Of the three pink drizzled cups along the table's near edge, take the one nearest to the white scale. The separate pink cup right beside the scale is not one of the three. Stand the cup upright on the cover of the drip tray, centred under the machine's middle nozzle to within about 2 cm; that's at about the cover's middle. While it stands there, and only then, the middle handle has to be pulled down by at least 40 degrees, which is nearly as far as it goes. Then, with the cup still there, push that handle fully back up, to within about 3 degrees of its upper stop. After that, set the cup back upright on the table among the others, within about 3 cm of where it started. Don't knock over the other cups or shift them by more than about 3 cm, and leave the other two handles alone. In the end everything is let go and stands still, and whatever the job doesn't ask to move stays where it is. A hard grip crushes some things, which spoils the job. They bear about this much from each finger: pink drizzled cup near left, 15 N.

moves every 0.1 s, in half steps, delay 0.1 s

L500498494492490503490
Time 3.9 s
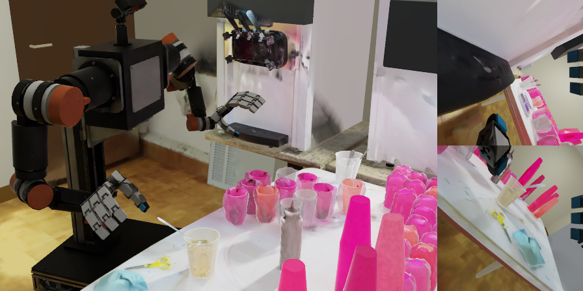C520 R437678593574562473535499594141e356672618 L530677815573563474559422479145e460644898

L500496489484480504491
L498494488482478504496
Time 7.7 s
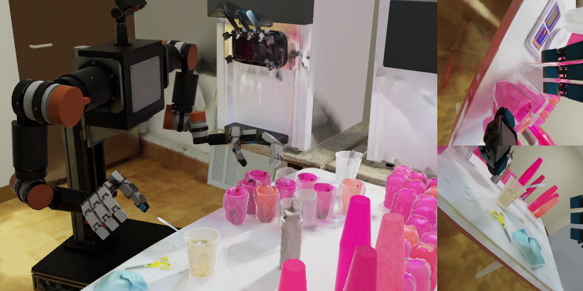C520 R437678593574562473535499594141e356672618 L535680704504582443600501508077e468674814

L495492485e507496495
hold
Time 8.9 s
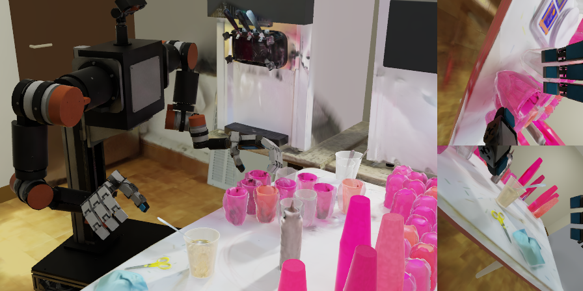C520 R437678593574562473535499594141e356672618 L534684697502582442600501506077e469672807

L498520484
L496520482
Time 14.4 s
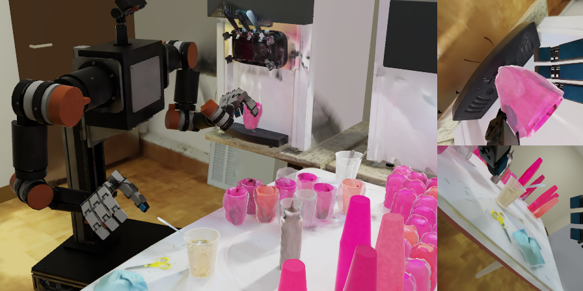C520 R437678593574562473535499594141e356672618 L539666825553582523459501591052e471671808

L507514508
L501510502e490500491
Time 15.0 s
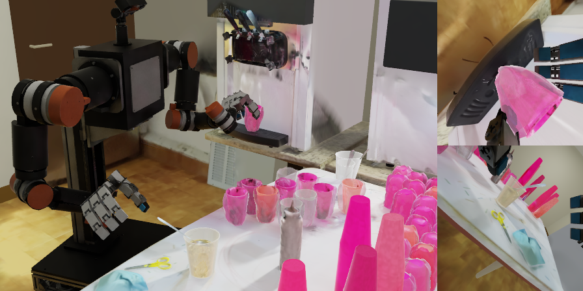C520 R437678593574562473535499594141e356672618 L540669826552582523458501591066e470671807

L501500497500500500513
hold
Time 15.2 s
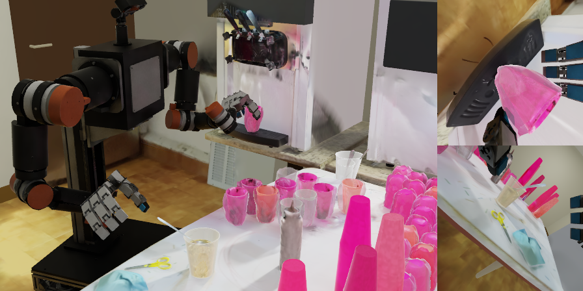C520 R437678593574562473535499594141e356672618 L540669826552582523458501591077e470671807

L501500497
L501500497
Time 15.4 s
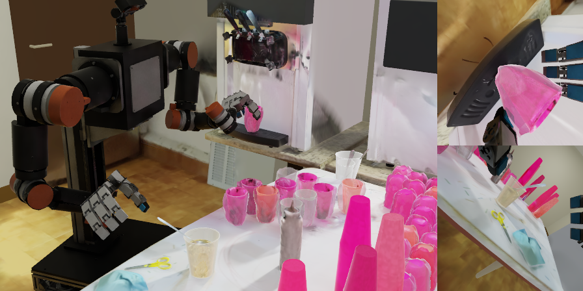C520 R437678593574562473535499594141e356672618 L540669826552582523458501591078e471670807

L501498496
L501496496
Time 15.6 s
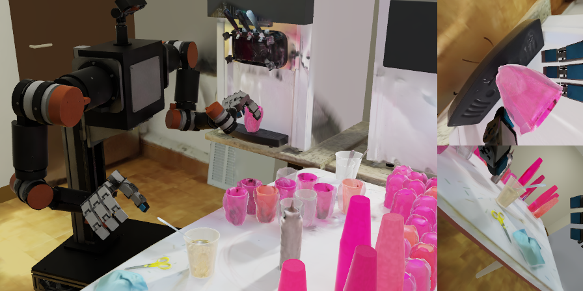C520 R437678593574562473535499594140e356672618 L540669825552582523458501591078e471670807

L494490496
L487482494
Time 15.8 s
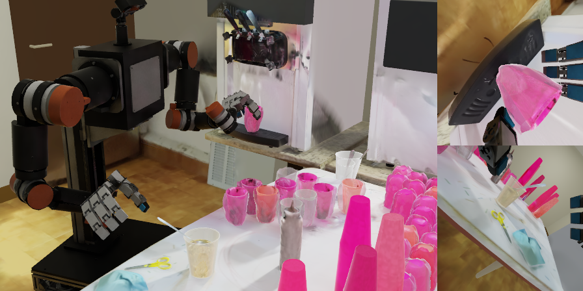C520 R437678593574562473535499594140e356672618 L540667825552582524458501591078e470670806

L487482494
L489482493
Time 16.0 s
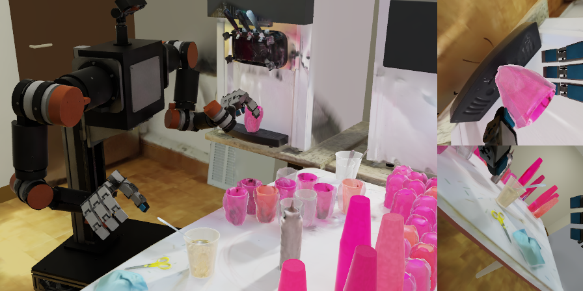C520 R437678593574562473535499594140e356672618 L538665824552582523458501591078e469670805

L489482493
L487480494
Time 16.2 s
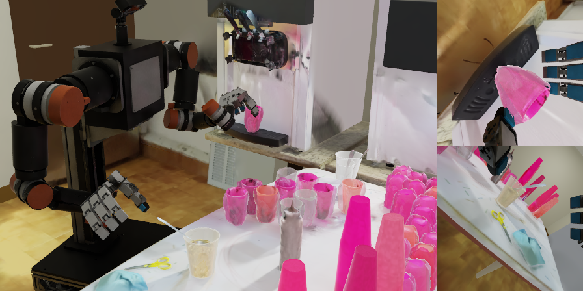C520 R437678593574562473535499594140e356672618 L537664824552582523458501591078e469670805

L487480494500502500536
L490480495501504497536
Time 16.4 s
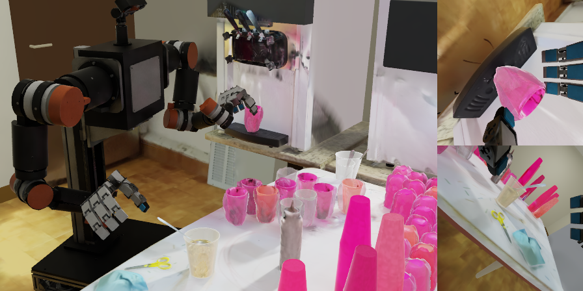C520 R437678593574562473535499594140e356672618 L536661823552582523458501591099e468670804

L491482493500504500514
L491482493500504500500
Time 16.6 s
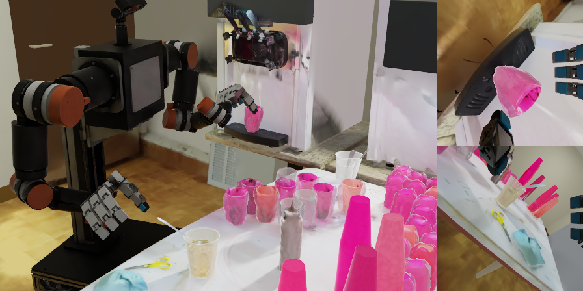C520 R437678593574562473535499594140e356672618 L535659822553582523459501591112e467670804

L489480493499504498500
L489480493500504500500
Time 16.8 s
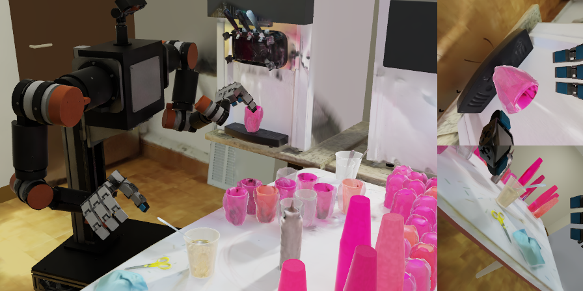C520 R437678593574562473535499594140e356672618 L534657822553582522461501592112e467671804

L496488495e507502508
L499500498e509502507
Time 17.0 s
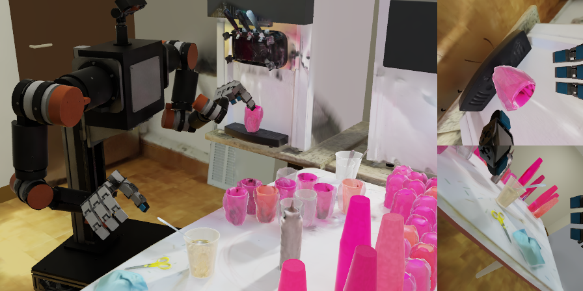C520 R437678593574562473535499594140e356672618 L533655821553582521462501592112e467671804

hold
hold
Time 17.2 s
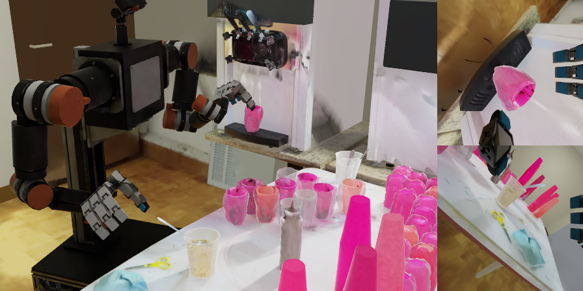C520 R437678593574562473535499594140e356672618 L533655821554582521462501592112e467671805

hold
L499492496506502500500e498500501
L494470479521504499500e500500500
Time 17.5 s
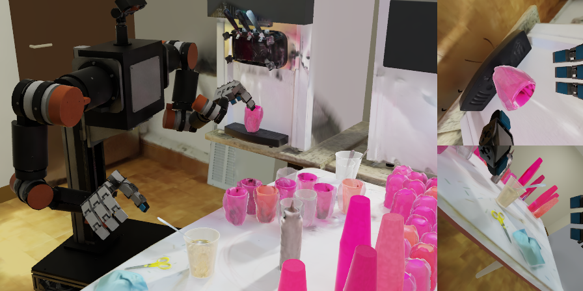C520 R437678593574562473535499594140e356672618 L533654820554581523462499593112e467671805

L488442455541508496500e502500499
L477422432556510490500e500500500
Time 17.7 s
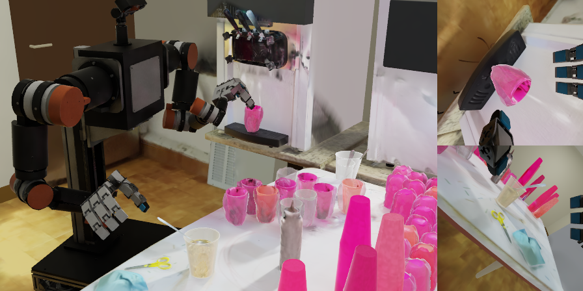C520 R437678593574562473535499594140e356672618 L531648816556576533465485592113e467671805

L462414412563510486500e501500497
L446416396563508481500e501500497
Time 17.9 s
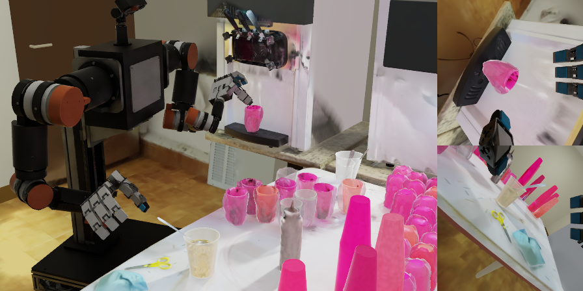C520 R437678593574562473535499594140e356672618 L528641809559567545466470589113e468671805

L429426392561508476500e501500497
L424442402553508475500e500502500
